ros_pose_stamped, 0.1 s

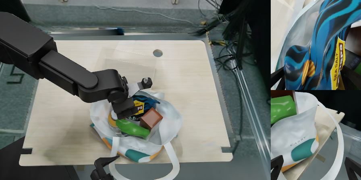R 443 -237 103, 93 -1 -36, 0 -100 1, 99. L 568 -57 143, 24 -6 -97, -25 -97 0, 83. Camera 436 -279 747, 27 37 -89, 83 -56 3
right_pose: {position: {x: 0.4431, y: -0.2374, z: 0.1026}, orientation: {x: 0.824, y: 0.001, z: 0.567, w: 0.004}}
right_gripper: {position: 0.0992}
left_pose: {position: {x: 0.5679, y: -0.0571, z: 0.1427}, orientation: {x: 0.984, y: -0.127, z: 0.125, w: 0.014}}
left_gripper: {position: 0.0833}

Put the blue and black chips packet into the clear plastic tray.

right_pose: {position: {x: 0.4432, y: -0.2374, z: 0.1028}, orientation: {x: 0.823, y: 0.001, z: 0.567, w: 0.004}}
left_pose: {position: {x: 0.5671, y: -0.0571, z: 0.1460}, orientation: {x: 0.984, y: -0.127, z: 0.125, w: 0.014}}
left_gripper: {position: 0.0801}
